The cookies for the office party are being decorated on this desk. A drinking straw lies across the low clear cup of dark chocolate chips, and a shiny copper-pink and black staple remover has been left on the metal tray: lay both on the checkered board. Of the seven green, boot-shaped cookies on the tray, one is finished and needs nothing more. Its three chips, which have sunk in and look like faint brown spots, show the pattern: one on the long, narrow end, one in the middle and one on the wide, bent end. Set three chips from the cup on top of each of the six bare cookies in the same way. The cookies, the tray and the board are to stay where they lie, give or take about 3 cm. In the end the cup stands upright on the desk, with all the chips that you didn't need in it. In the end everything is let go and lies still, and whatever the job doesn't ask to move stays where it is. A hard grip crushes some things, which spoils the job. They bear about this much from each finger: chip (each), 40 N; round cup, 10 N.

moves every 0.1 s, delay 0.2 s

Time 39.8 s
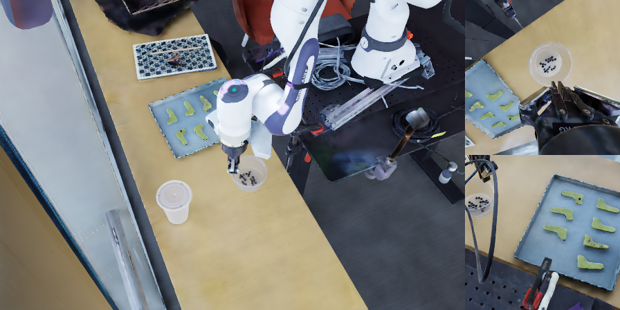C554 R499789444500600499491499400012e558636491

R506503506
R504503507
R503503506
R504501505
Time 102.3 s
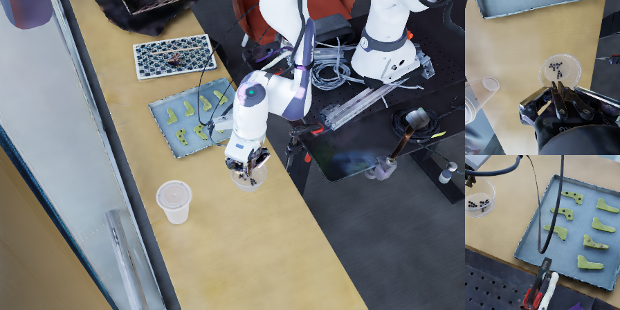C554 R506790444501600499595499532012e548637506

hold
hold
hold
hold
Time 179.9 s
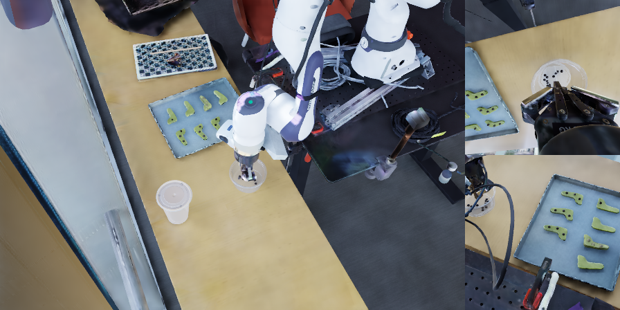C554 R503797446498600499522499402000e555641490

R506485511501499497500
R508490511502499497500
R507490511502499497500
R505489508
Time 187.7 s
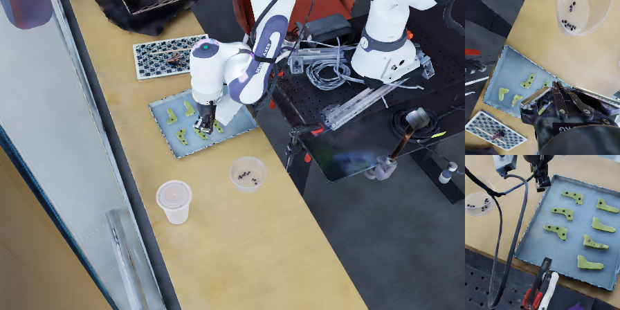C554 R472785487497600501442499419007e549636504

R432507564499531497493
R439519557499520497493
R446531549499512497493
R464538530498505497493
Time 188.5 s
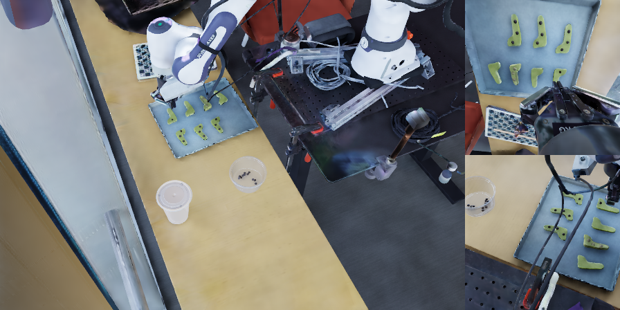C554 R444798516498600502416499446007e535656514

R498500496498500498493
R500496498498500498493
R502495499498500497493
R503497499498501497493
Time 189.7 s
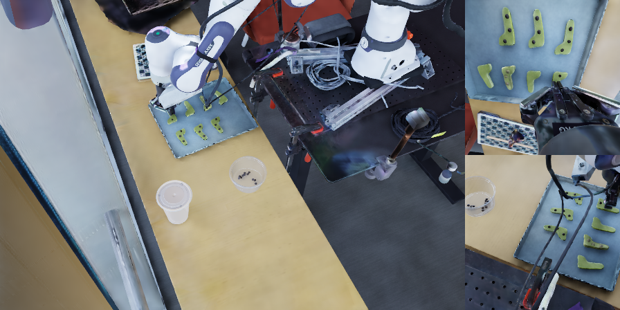C554 R443802515499600502416500445007e534662514

R501501500
R501502500
R501503501
R501503500
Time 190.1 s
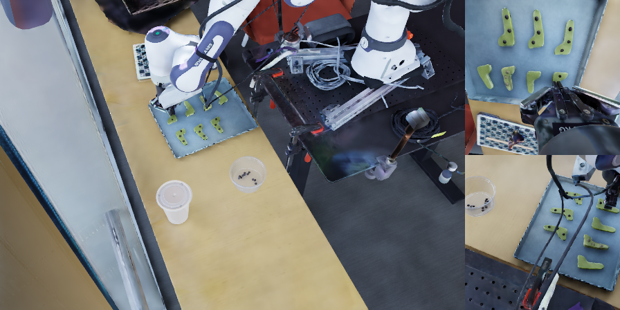C554 R443802515499600501416500446007e533662515

R501502500
hold
R501501500
hold
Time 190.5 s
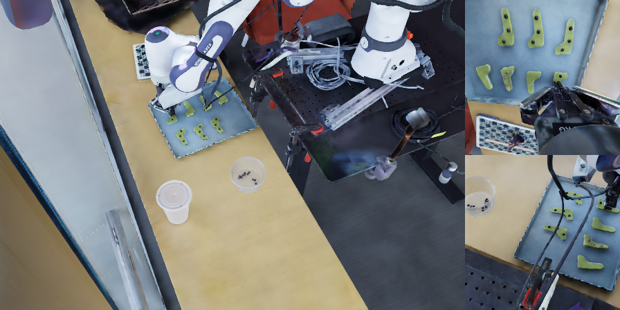C554 R443803515499600501416500446007e533663515

hold
hold
hold
hold
hold
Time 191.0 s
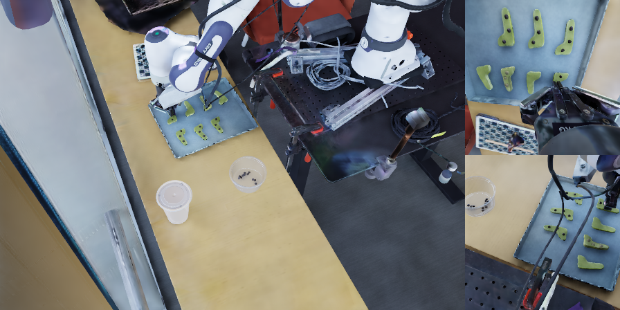C554 R443803515500600500416500445007e533663516

hold
hold
R500500500500500500514
R500500500500500500513
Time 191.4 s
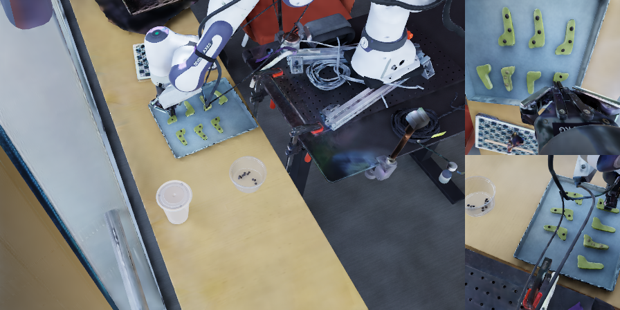C554 R443803515500600500416500445007e533663516

R500499500500500500513
hold
R501492501
R502486501
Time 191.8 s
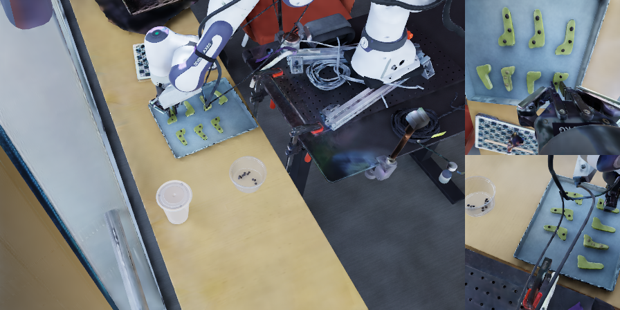C554 R443803515500600500416500445020e533663516

R503476500
R505466499
R519454487500497499492
R534446475501493499492
R554454457501486499495
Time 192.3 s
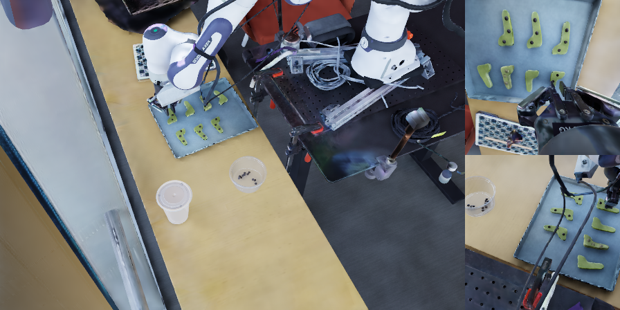C554 R441798513499600499417499445017e535659515

R570464444502481499500
R579477438502475499500
R581485439502472501500
R579490442501470502500
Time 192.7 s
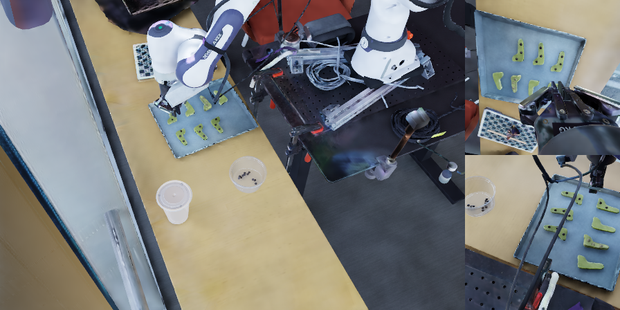C554 R454788497501600499427500431012e540647510

R576490445501469502500
R573489447501469503500
R571488446501470503500
R570488446500473503500
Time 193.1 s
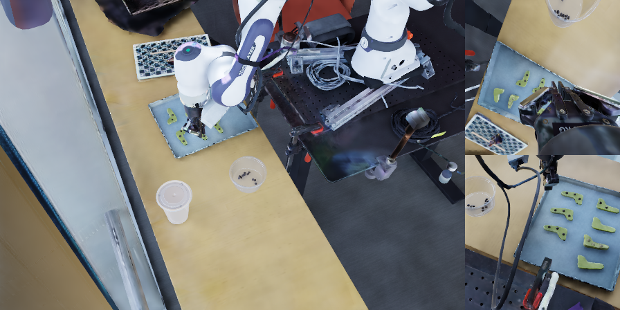C554 R475789476503600499452501412012e548639502

R569488446500476503500
R560490454500484503500
R551492462500490503500
R535497477500496503500
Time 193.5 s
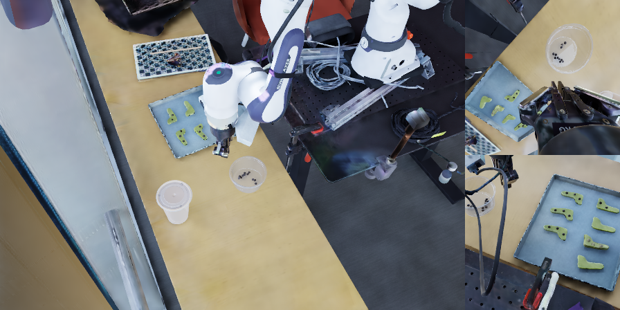C554 R495788457503600500476500403012e555635495

R523501488500500503500
R512502498500502503500
R506504502500502504500
R503504504500502504500
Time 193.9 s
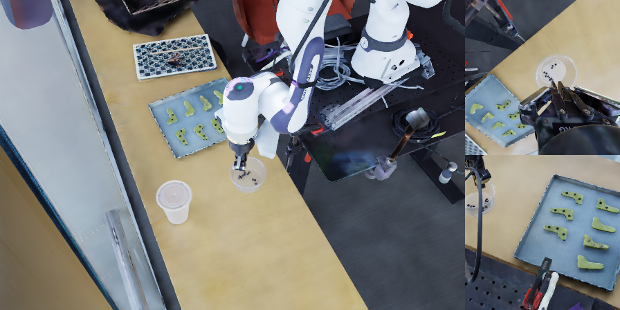C554 R504789449503600500481501402012e559634491

R502504503500502504500
R502503503500502503500
R502501502500502503500
R501500502500502503500
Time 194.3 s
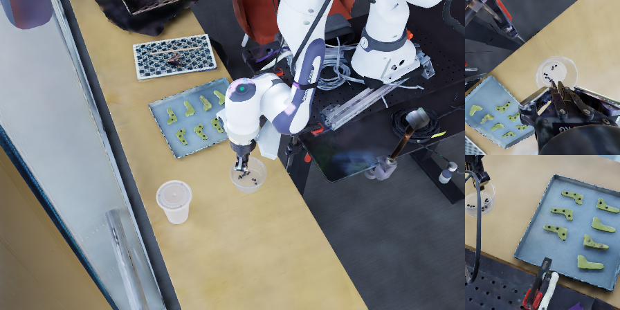C554 R504790449503600500481500402012e559635491

R501499502500502503500
R501499502500502503500
R502500502500502503500
R502499502
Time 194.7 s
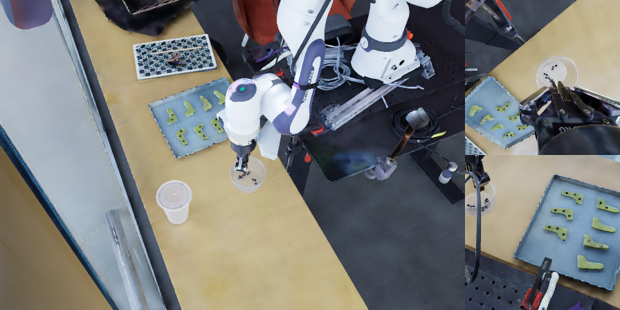C554 R504791449502600500481500402012e559635491

R501499502
R500498502
R499497502
R499497502
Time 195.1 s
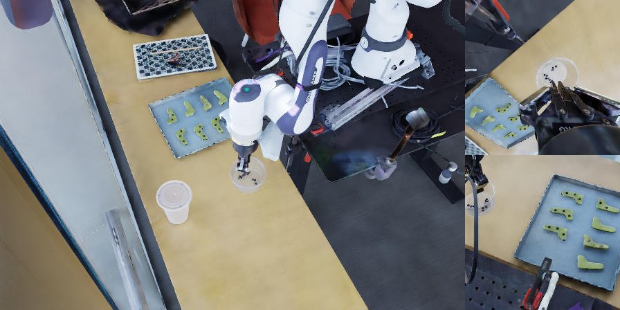C554 R505791449500600500479500402012e560635490

R499497501
R500497500
R501497500
R501498500
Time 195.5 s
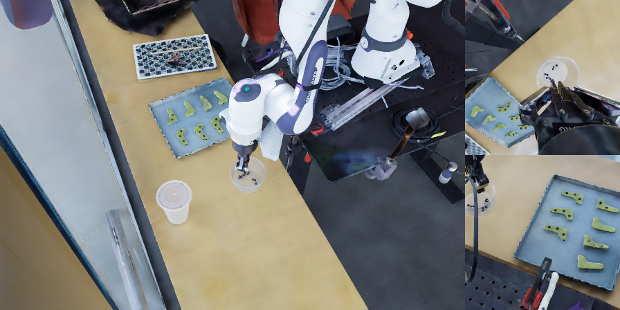C554 R504791450500600500479500402012e560635490

R502499500
R501500500
R501500500
hold
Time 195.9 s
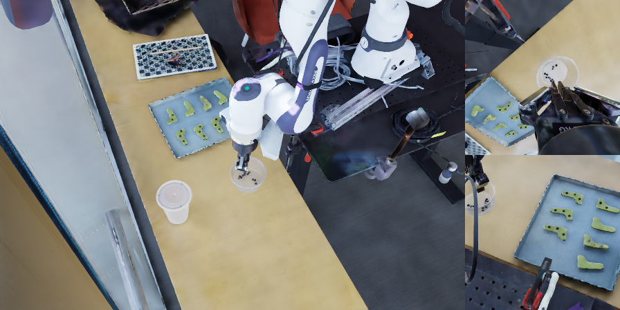C554 R504790450500600500479500402012e560635490

hold
R509508497501500499500
R517515494502500499500
R516522494
R510528495
R503531498
R498533501
R496529500
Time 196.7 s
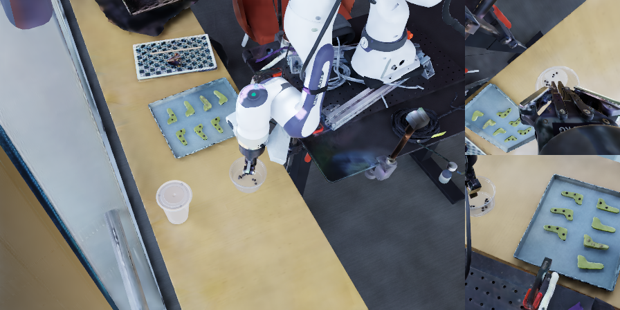C554 R510794449501600502480502402012e561636488

R495524498
R493518495
R492513494
R492511493
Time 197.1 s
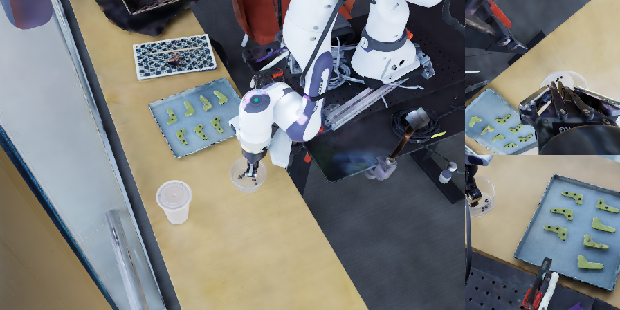C554 R512800451501600502480503402012e560639486

R492510493
R492512494
R493513494
R494514495
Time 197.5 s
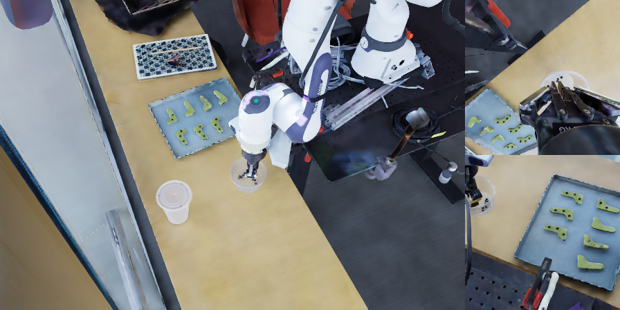C554 R511800450501600502480502402012e559640486

R495513496
R495511496
R495509496
R495508496
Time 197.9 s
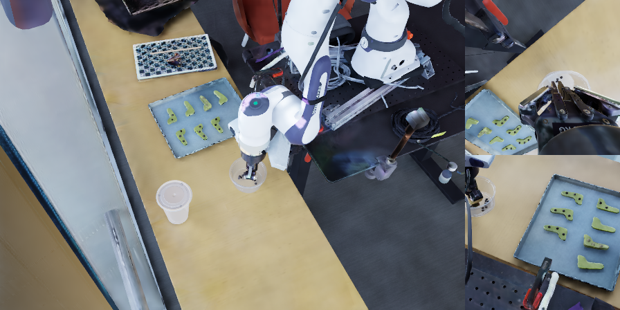C554 R511802450501600502480502402012e559641485

R496507496
R496508496
R497509497
R498509498
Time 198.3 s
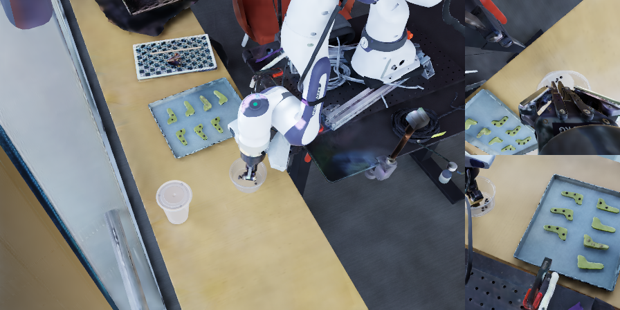C554 R510802449500600502480502402012e558642485

R499508499
R499506499
R499504499
R500502499
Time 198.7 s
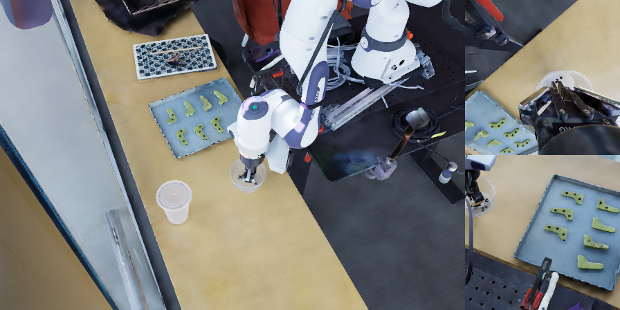C554 R510805449500600502480502402012e558644484

hold
R500502499500500500488
R500502499500500500488
R500502500500500499491
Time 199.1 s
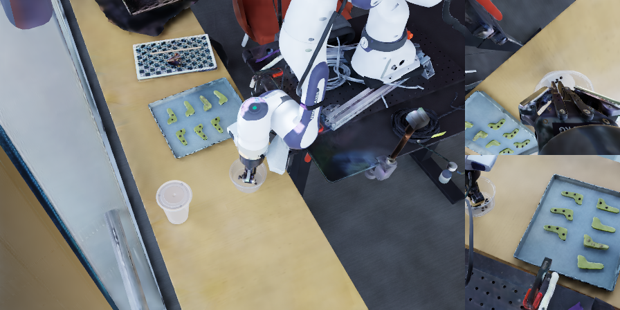C554 R509805449500600502480502402009e558645484

R501502500500500499495
R501502500500500499495
R501502500500500499495
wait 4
R501501500
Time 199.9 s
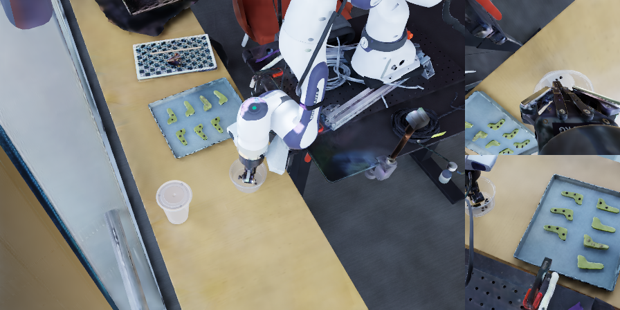C554 R509805449500600502479502402006e557645484

hold
R501500500
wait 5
R501493501
R501486502
R501473502
R500460502
R492440510
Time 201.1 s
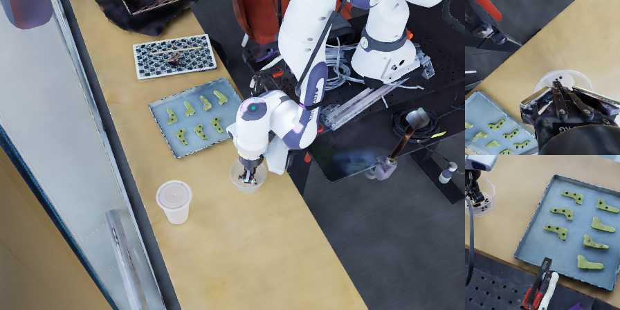C554 R509805449501600502479502402006e558644485

R485422519
R468432542
R455447561
R447468575
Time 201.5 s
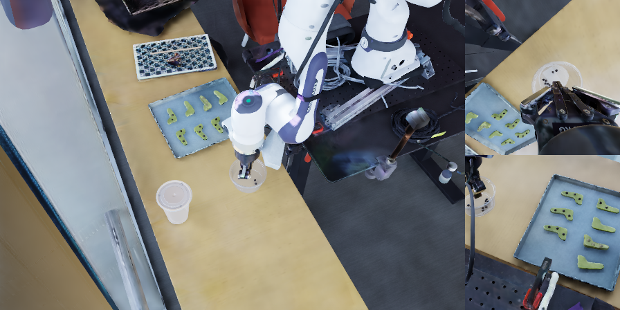C554 R503793450501600501479501402006e558638489

R443483580
R441490577500499501495
R438492571
R436494566
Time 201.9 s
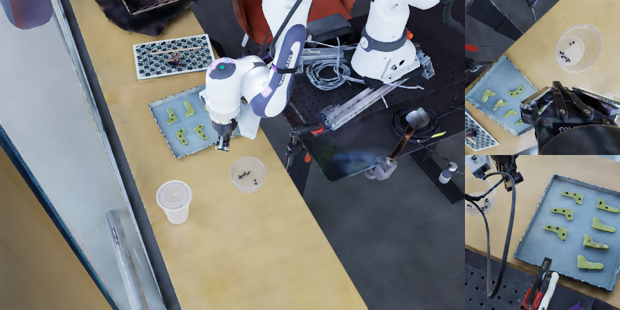C554 R486787472501600501478501402006e553634501

R435496563
R433498562
R432499563500498500495
R431502563
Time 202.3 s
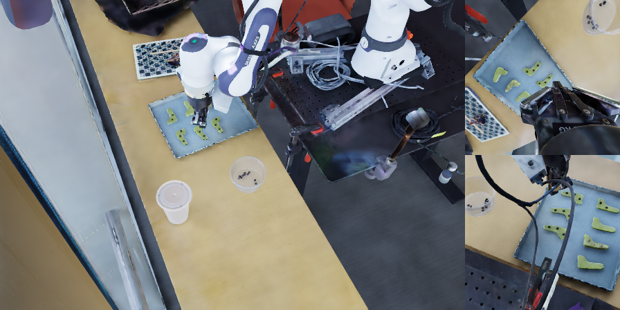C554 R467787493500600500478500403006e545638512

R430504563
R439516552
R447528542
R465533523
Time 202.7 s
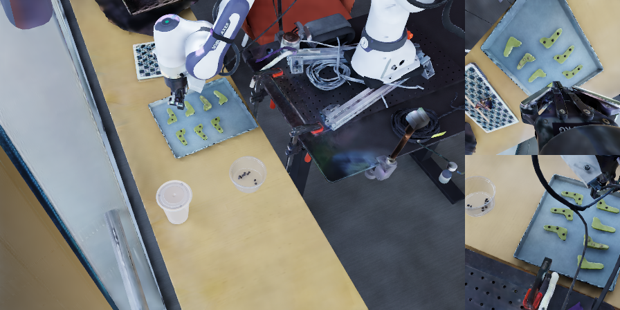C554 R448788513501600500478500403006e537648520

R477532509
R486522499
R490511496
R491500497
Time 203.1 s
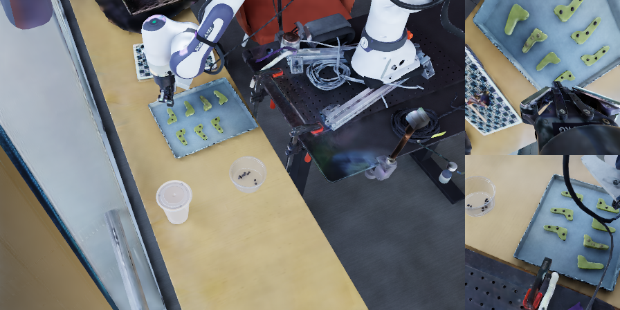C554 R442800520502600499478500402006e532659525

R492493500
R493490501
R495489501
R496491501
